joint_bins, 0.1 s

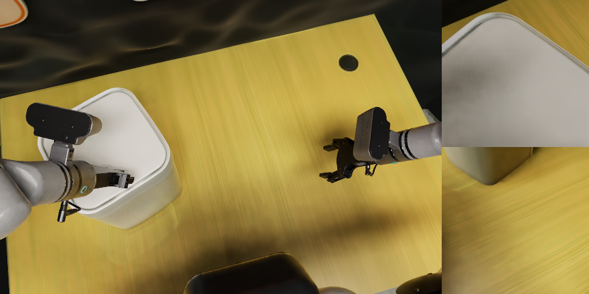R joints 10 84 -66 -98 -102 -105 125, 297 -293 173, 23 44 -87, 89 -46 0, 63. L joints -59 -56 102 107 85 94 -216, 342 152 307, 26 -24 -94, -49 -87 9, 0. Camera 114 11 977, 33 -8 -94, -25 -97 0

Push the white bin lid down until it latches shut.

128 128 128 128 128 128 128 254 123 135 122 117 120 135 135 0
